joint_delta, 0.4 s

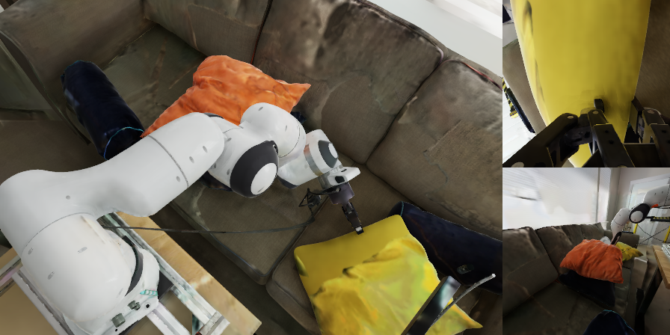R joints -3 94 -15 -56 -56 112 80, 544 -350 250, -30 -87 -38, 50 19 -84, 28. Camera 87 -297 1316, 33 30 -89, 67 -75 0

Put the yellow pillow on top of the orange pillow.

R498360504374519463362472
